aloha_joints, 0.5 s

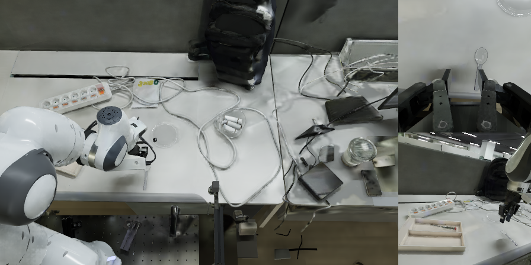R joints -21 2 4 -161 2 162 -22, 355 -109 100, -2 0 -100, 5 -100 0, 44. Camera -40 -352 1150, 44 -1 -90, 0 -100 1
[-0.360, 0.039, 0.073, -2.802, 0.040, 2.832, -0.389, 0.50]

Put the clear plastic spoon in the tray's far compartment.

[-0.415, 0.109, 0.021, -2.826, 0.059, 2.935, -0.423, 0.50]
